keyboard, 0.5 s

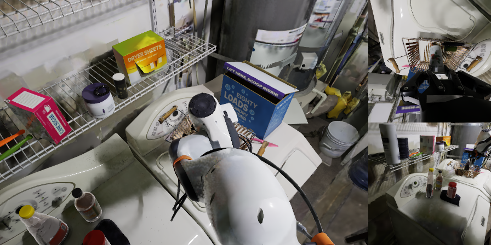R 107 699 547, 19 89 41, -89 -2 45, 42. Camera 908, 0 75 66, 100 0 0

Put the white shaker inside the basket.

> f1 x40
